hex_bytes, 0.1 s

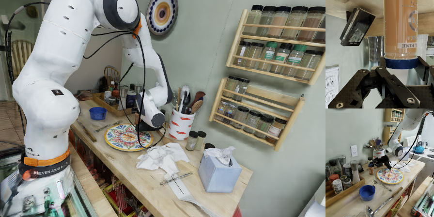R -78 414 952, -34 28 90, -93 1 -36, 50. Camera 521, 7 37 93, 98 -18 0

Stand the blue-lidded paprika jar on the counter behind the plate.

800800800800800800E40
